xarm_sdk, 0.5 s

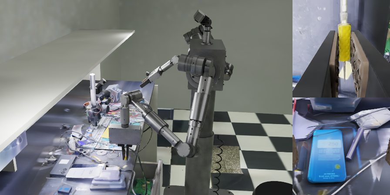R 367 -454 128, 77 -2 -63, -3 -100 0, 78. L 326 408 31, 0 0 -100, -100 -1 0, 9. Camera 36 1767 843, 13 -93 -34, -99 -14 0
right.set_servo_cartesian([367.1, -453.7, 127.7, 179.9, -50.8, -1.3])
right.set_gripper_position(849)
left.set_servo_cartesian([325.6, 408.1, 31.4, -179.7, -0.1, -89.4])
left.set_gripper_position(94)

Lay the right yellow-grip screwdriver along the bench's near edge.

right.set_servo_cartesian([367.0, -454.0, 127.7, 179.8, -50.7, -1.3])
left.set_servo_cartesian([323.9, 408.4, 14.2, -180.0, 0.0, -89.5])
left.set_gripper_position(0)
